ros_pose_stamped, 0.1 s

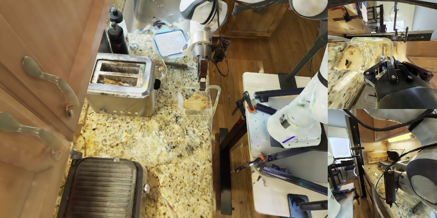R 385 -52 162, -6 98 -18, 4 18 98, 10. Camera 494 400 828, 4 -46 -89, -100 -9 0
pose: {position: {x: 0.3852, y: -0.0517, z: 0.1621}, orientation: {x: 0.006, y: -0.768, z: -0.640, w: 0.035}}
gripper: {position: 0.0100}

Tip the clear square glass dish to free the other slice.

pose: {position: {x: 0.3961, y: -0.0539, z: 0.1650}, orientation: {x: 0.010, y: -0.764, z: -0.645, w: 0.009}}
gripper: {position: 0.0001}
